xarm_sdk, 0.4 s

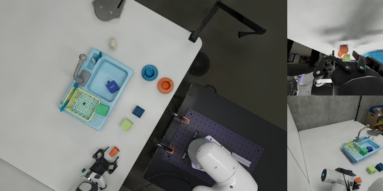R 404 256 23, -21 -73 -65, 96 -28 1, 77. Camera 391 -66 1319, 1 -4 -100, -88 -48 1
arm.set_servo_cartesian([404.0, 256.2, 23.0, 179.5, 49.5, 73.6])
arm.set_gripper_position(742)

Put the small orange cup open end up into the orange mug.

arm.set_servo_cartesian([399.4, 249.7, 48.3, 180.0, 31.7, 74.3])
arm.set_gripper_position(739)
